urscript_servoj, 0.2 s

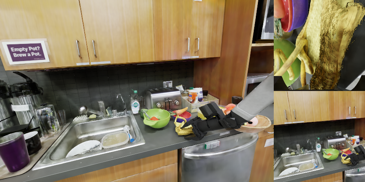R joints 19 107 45 24 -2 90, 416 195 36, 74 28 -61, -58 -21 -79, 49. Camera -22 537 409, 96 -19 -21, -21 -97 -8
servoj([0.3328, 1.8712, 0.7858, 0.4234, -0.0298, 1.5676])
rq_move(85)

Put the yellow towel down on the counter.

servoj([0.3240, 1.6391, 0.7111, 0.2737, -0.0355, 1.5596])
rq_move(86)
